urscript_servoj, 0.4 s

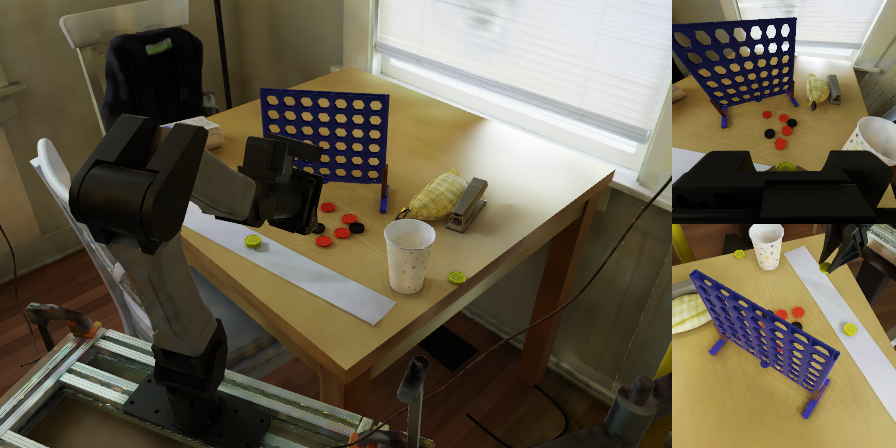R joints 3 79 32 17 8 5, 371 0 111, 87 -9 -49, -11 -99 -1, 27. Camera -405 -364 726, 75 30 -59, 37 -93 0
servoj([0.0542, 1.3808, 0.5649, 0.2978, 0.1411, 0.0931])
rq_move(161)

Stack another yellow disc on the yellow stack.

servoj([0.2070, 1.3550, 0.5509, 0.2989, 0.1141, 0.0642])
rq_move(212)
